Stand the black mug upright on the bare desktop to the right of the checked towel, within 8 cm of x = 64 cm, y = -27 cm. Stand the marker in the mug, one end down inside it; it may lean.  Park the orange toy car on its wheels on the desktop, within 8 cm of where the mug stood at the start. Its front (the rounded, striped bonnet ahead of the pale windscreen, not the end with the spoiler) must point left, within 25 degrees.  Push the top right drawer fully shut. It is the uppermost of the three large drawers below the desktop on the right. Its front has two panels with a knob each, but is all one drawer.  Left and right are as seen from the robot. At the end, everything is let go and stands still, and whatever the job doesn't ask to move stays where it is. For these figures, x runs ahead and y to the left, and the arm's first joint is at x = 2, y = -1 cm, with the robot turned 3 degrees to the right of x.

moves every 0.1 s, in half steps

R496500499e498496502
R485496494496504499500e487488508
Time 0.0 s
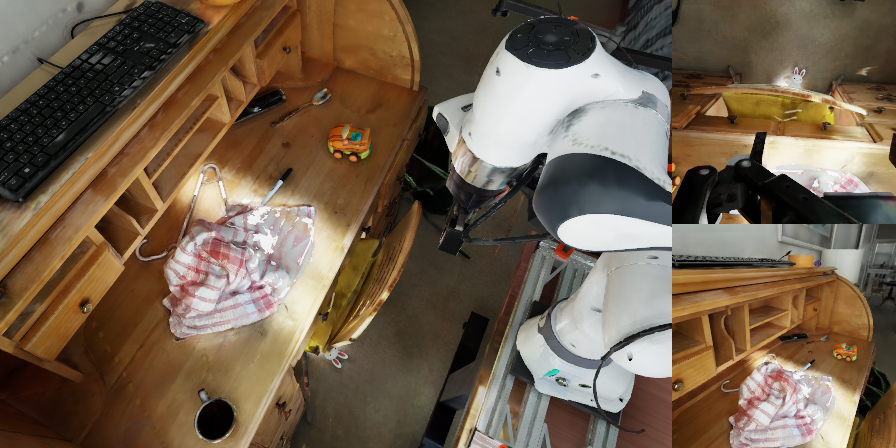C559 R546651337499600507462506408088e658583288

R465492487492506501500e473474519
R440488480488512502500e451458532
R409482470484516502500e427442547
R384480462478522501500e401428562
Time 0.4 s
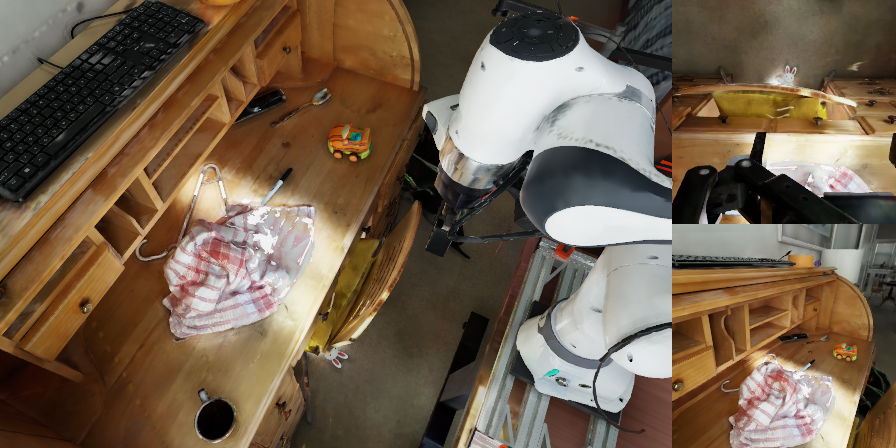C559 R540650334498600502457501409088e654579291

R361484455474526499500e373420572
R339492450470530496500e348418579
R324502446467534492500e323424584
R308516440465538489500e301434583
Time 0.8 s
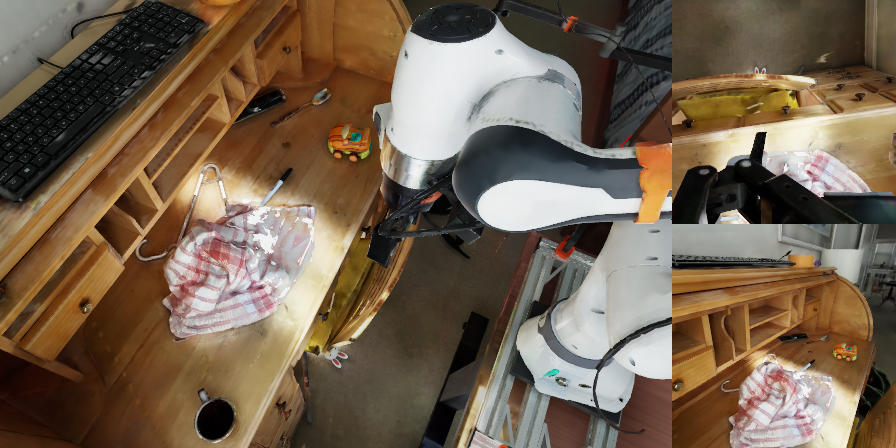C559 R520649326497599489445489417088e637570300

R297532437466542485500e286450581
R289550430466544483500e272470575
R288568424466546479500e263494567
R289586418467548477500e260518557
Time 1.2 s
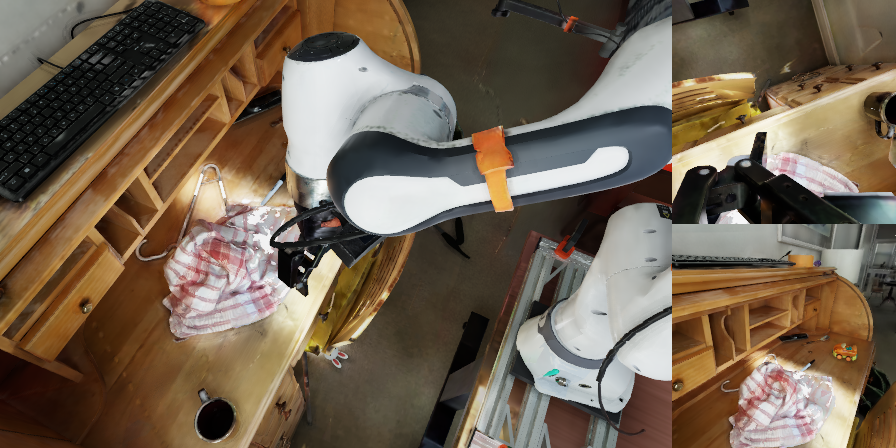C559 R494657315500596473428481433088e609565309

R295604414469548476500e264540545
R304618411471548474500e272562532
R318630409473548472500e284580520
R333638407477546473500e299596508
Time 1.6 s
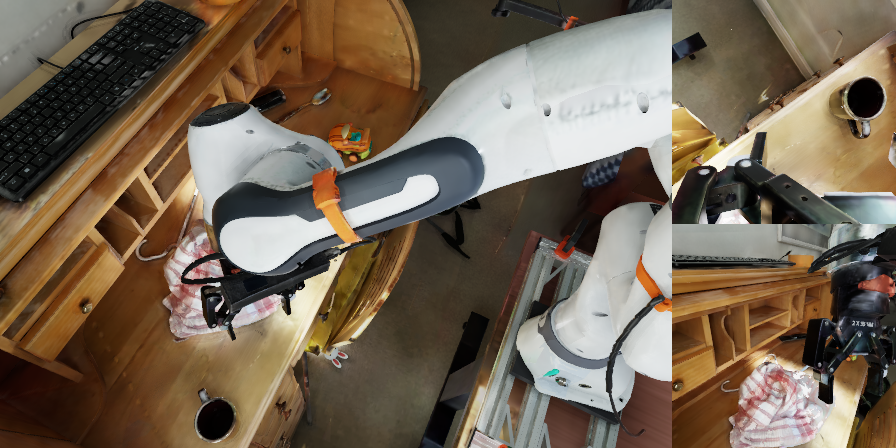C559 R469674301504591459413483454088e579572314

R350642412482544471500e319606498
R370640416485542474500e342610491
R389632425487538476500e365608486
R406618433489534478500e387602483
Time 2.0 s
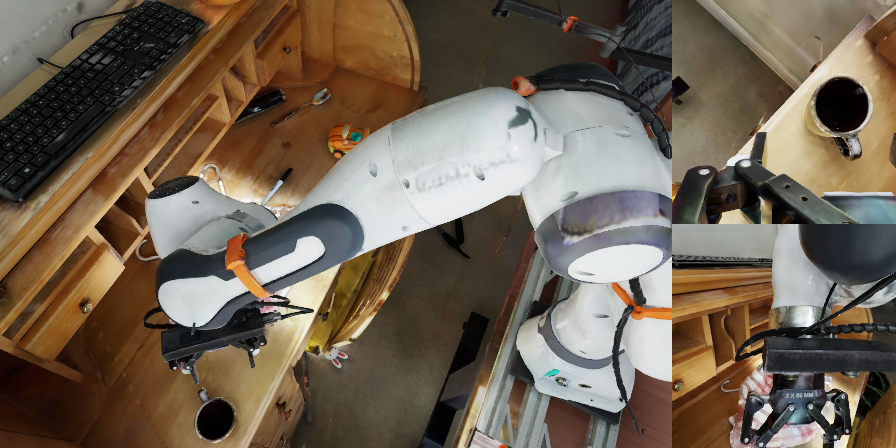C559 R455694289507587452405492471088e559584313

R423600445492530481500e412590482
R437576457494524485500e433574485
R451548471497518492500e455554488
R462522485499512496500e475532493
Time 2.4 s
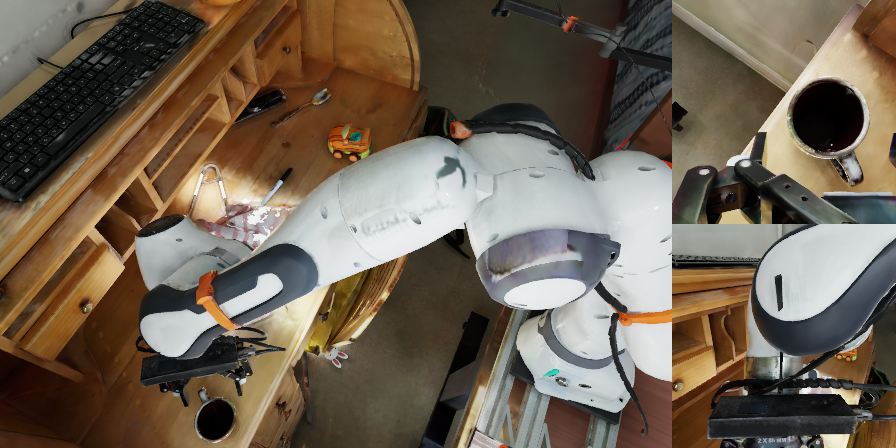C559 R448709282510585448402500482088e548595311

R471502494500510500500
R478492499500508500500
R482490500500506500500
R486492498
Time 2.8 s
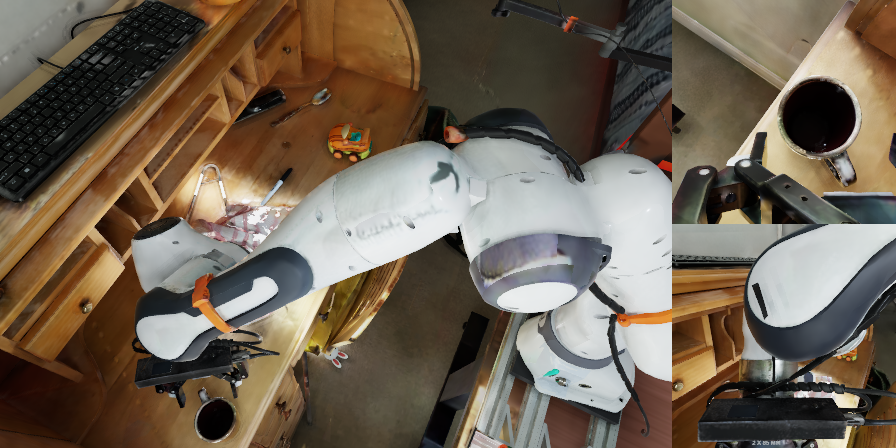C559 R446709281509585448401500484088e547597311

R488494498
R490498499
R494500497
hold
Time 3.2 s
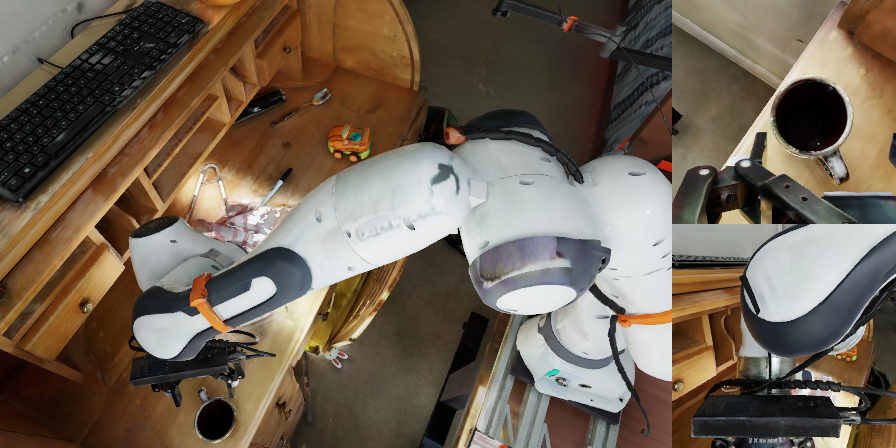C559 R445709281508585448401500485088e546597311

hold
hold
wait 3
R505512495
R510526487
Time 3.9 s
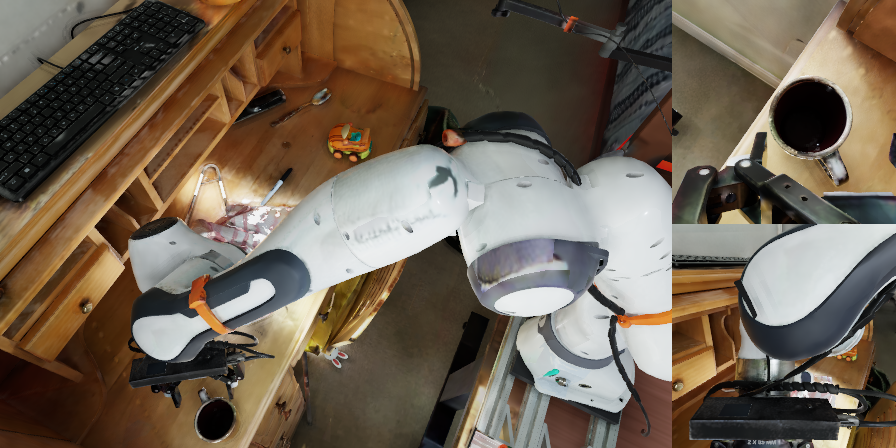C559 R444709281508585448401500486088e546598310

R513544478
R516552474
R513550476
R511546479
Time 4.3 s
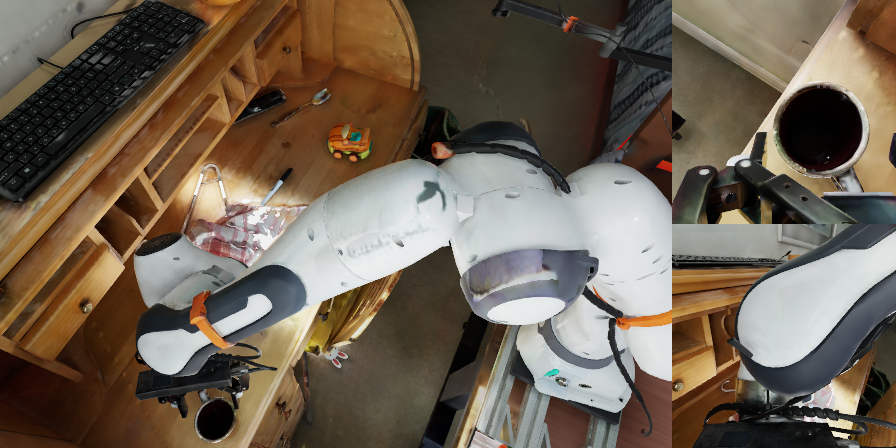C559 R446716278510585447401502486088e544600309

R508536483
R506528485499498506500
R506524487499498506500
R505516491499498506500
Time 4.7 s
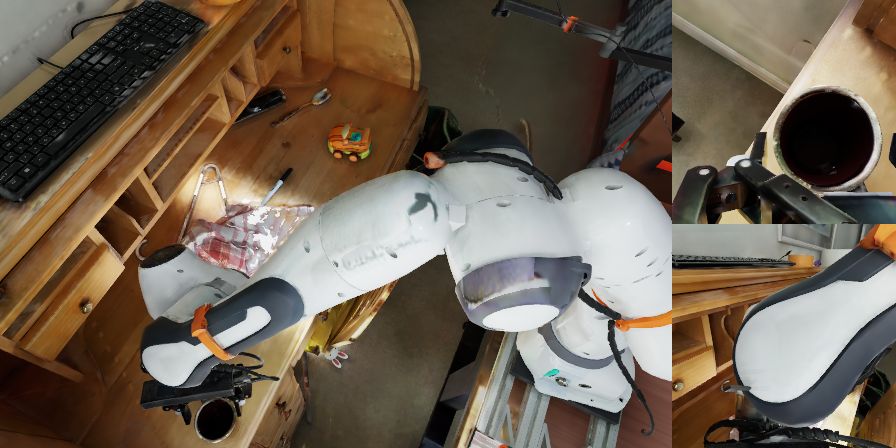C559 R447720276510585448401503486088e543602308

R505516491499498506500
R505516491499498506500
R506518489499498506500
R506518489499498506500
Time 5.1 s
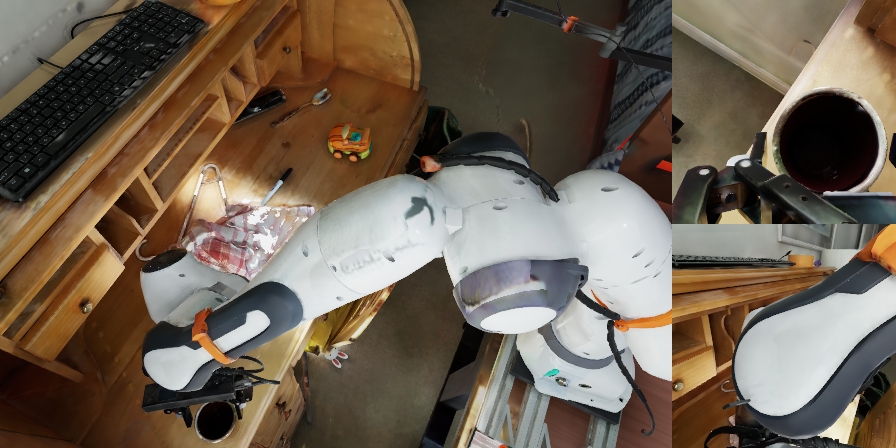C559 R447722275510584447401503486088e543602308

R505514491499498506500
R505510493499498506500
R504506497499498506500
R504504497499498506500
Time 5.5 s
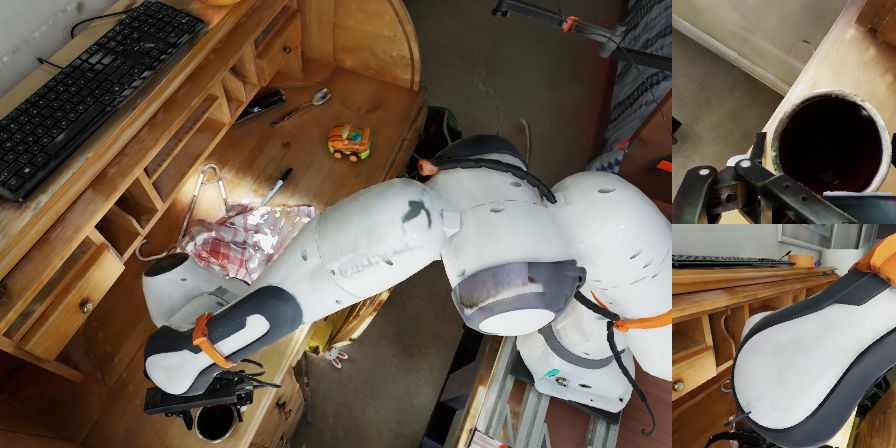C559 R447723274509585447401502486088e542603308

R504502499
R506500499
R506496503
R504492503
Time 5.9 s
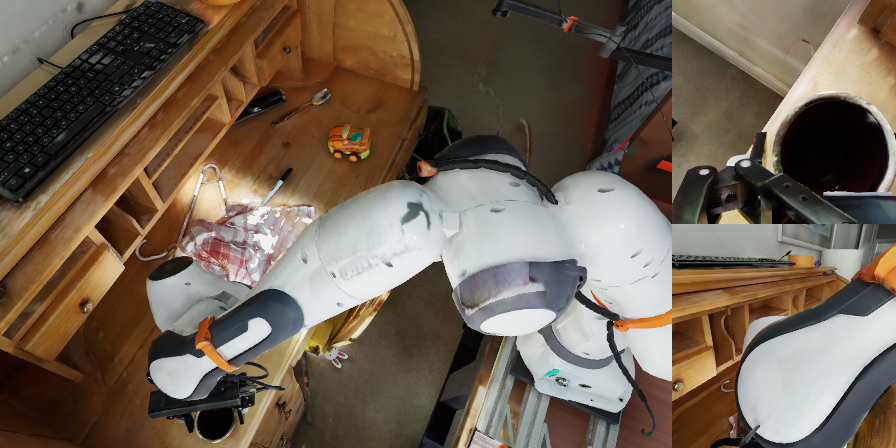C559 R447724273508585447401500485088e542603308

R503490504
R502490502
R502494500
R502496498
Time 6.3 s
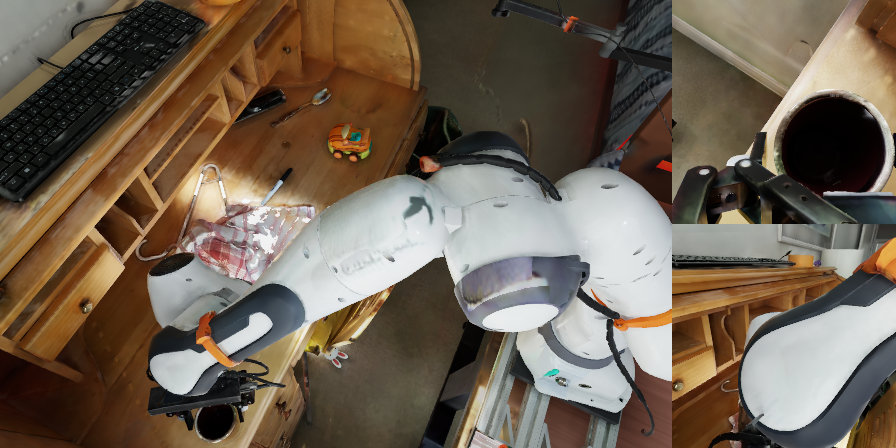C559 R447723274508584447401500485088e543602308

hold
hold
hold
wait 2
R500502500500500500460
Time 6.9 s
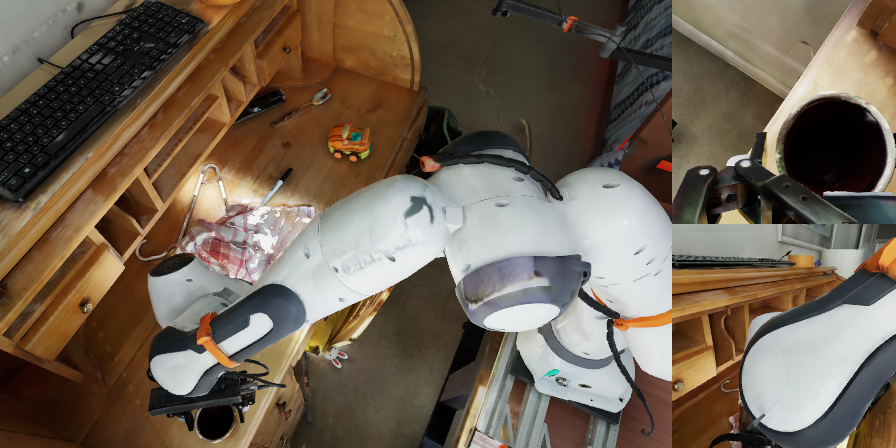C559 R447723273508584447401500485088e543602308

R500502500500500500460
R500502500500500500460
R500500500500500500460
R500500500500500500460
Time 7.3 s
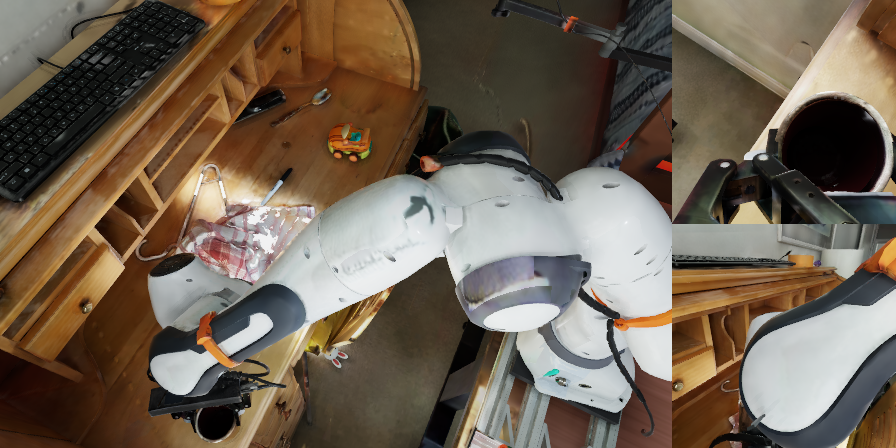C559 R447723273508584447401500485072e543602308

R500500500500500500460
R502480502500500500460
R503458504
R512422518
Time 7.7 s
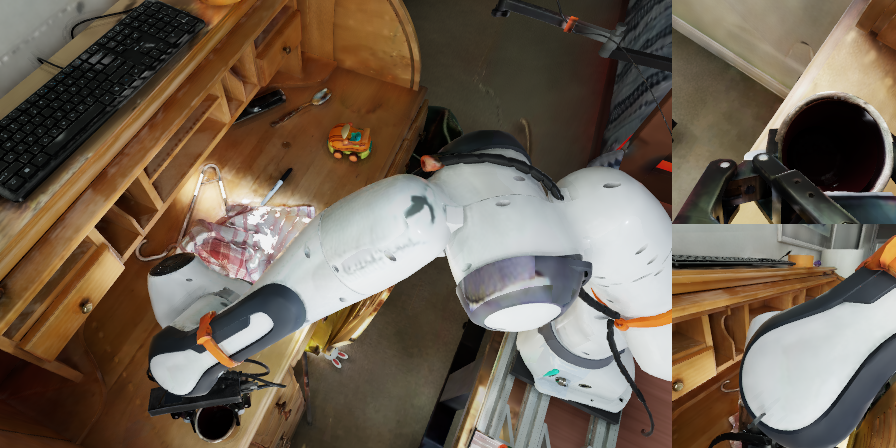C559 R447722273508584447401500485072e544601309

R522388529
R534358545
R545342556
R542380546
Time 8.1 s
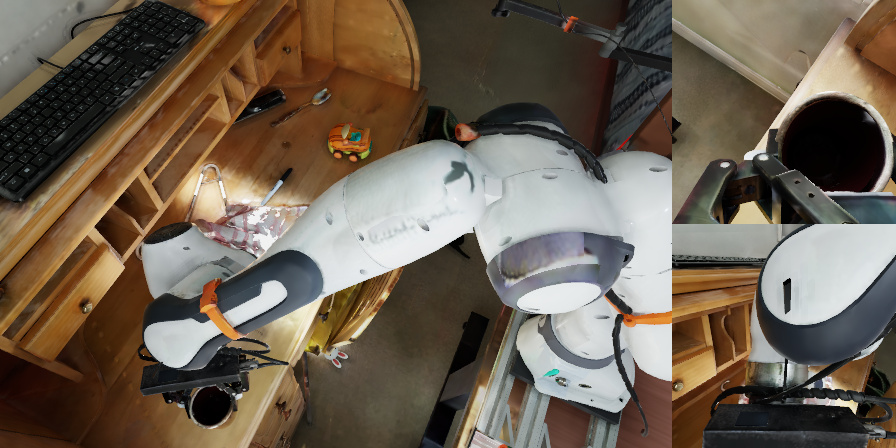C559 R449705278506584446401498485072e550593310

R536424531
R526466514505500495490
R520494505505500495490
R514500504505500495490
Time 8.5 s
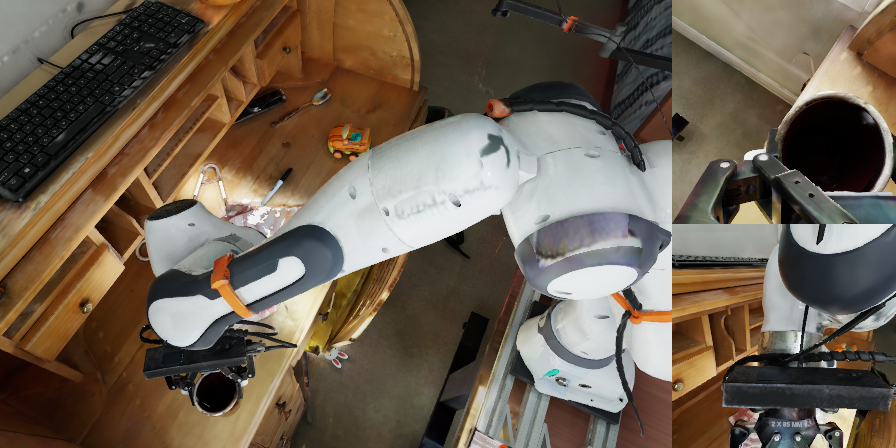C559 R452699281507584446401499485072e555588311

R506496501
R500490500
R498488500
R496490499
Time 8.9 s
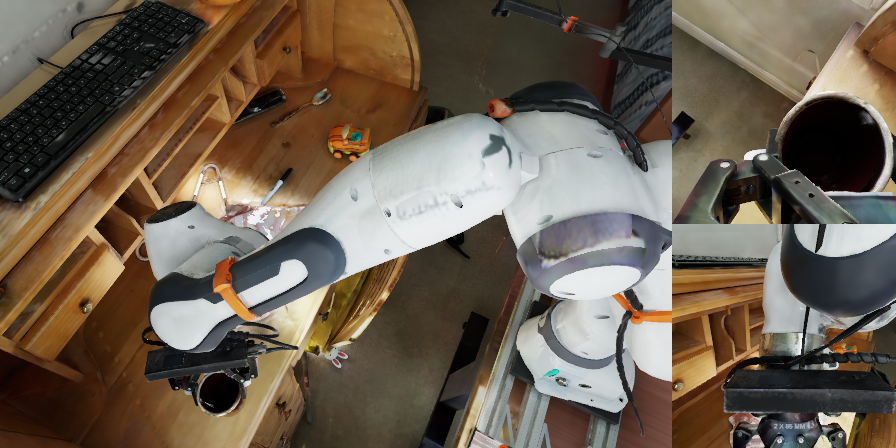C559 R453699281508585447401500485072e555587311

R496492501
R496498501
R496502501
R498502502
